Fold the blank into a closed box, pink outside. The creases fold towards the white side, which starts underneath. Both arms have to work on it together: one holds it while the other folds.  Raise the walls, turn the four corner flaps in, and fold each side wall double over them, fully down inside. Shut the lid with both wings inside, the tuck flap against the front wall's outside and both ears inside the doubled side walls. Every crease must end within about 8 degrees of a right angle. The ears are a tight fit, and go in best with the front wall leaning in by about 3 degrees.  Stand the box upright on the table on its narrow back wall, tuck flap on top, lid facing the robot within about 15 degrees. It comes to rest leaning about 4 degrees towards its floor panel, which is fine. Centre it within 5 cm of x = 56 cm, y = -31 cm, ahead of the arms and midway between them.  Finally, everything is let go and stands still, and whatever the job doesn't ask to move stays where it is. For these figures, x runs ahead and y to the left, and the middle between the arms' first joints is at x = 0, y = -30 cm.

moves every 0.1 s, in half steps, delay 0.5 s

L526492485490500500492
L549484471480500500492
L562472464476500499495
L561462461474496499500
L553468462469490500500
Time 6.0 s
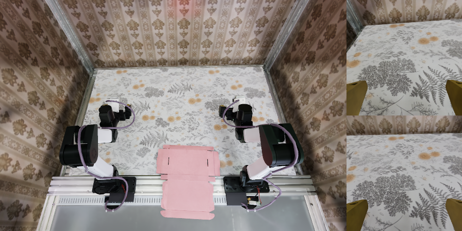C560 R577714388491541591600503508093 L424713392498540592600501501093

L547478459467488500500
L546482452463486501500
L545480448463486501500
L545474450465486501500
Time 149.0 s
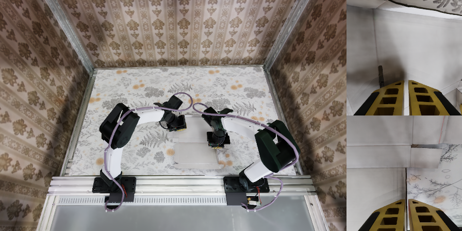C560 R552728334499600490600501499002 L515736363551586503585449510000

R488478540504502509499 L484518491498500510500
R487480542506502509499 L482518490496500509500
R485482542508504510499 L482518488496500509500
R486482540508504510499 L482518488496500509500
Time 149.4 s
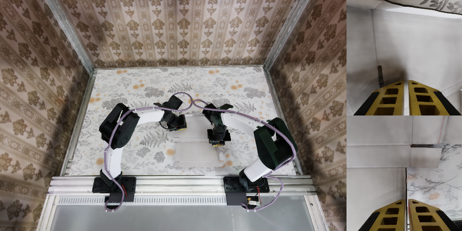C560 R553726335501599487600499500002 L515736364552585505585448510000

R484484538510504510499 L482518488496500509500
R485484536510504510499 L482518486496500509500
R483484535510506510499 L480518486496500509500
R483484535510504510499 L480518486496500509500
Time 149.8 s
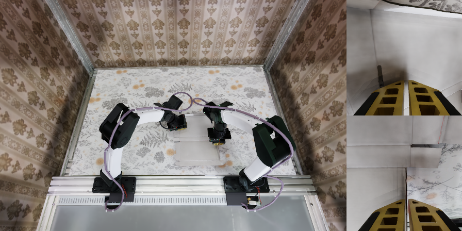C560 R554726336501599485600499501002 L515735364552585505584447510000

R485486532511504508499 L480520486496500509500
R484490527511504508499 L480520486494500511500
R485494525511504508499 L481520484494500511500
R485496523509504506499 L479520483494500511500
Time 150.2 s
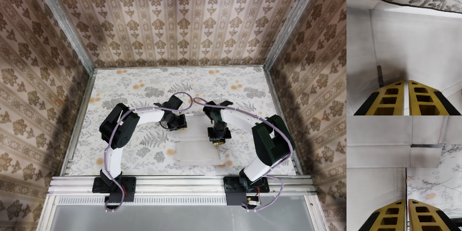C560 R554726337501599484600499501002 L515735364552585506584447510000

R485496523509504506499 L479520483494500511500
R485498522509502506499 L479520483494500511500
R486500520509502506499 L479522482494500511500
R486502520509502506499 L479522482494500511500
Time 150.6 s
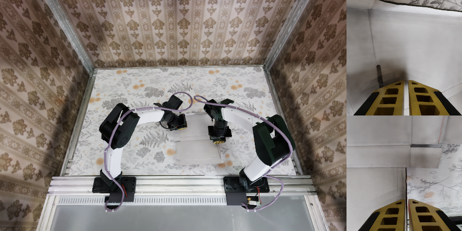C560 R554724338501599484600499501002 L515735365553585506584447509000

R486502520509502506499 L479522482494500511500
R488502520509502506499 L479522482494500511500
R486502520509502506499 L479522482494500511500
R486502520509502506499 L479522482494500511500
